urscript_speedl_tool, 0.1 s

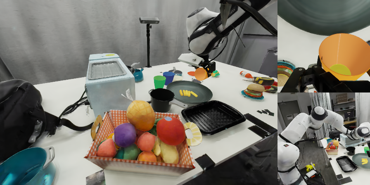R 385 272 642, 43 89 18, -42 2 91, 72. Camera 378, -1 52 85, 100 3 0

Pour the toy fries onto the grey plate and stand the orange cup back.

speedl(in_tool([-0.087, 0.010, 0.018, 0.03, 1.21, 0.20]), a=5)
rq_move(160)
